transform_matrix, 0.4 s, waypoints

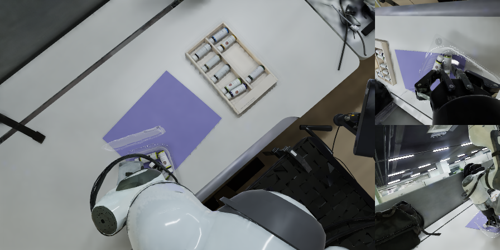R 399 94 27, 4 -38 -92, -11 92 -38, 26. Camera 361 1 1001, 9 -8 -99, -66 -75 0
matrix: -0.993 -0.109 0.045 0.399 -0.118 0.918 -0.379 0.094 0.000 -0.381 -0.924 0.027; gripper: 0.026

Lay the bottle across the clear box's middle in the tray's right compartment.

matrix: -0.993 -0.108 0.045 0.402 -0.117 0.920 -0.374 0.096 -0.001 -0.376 -0.926 0.023
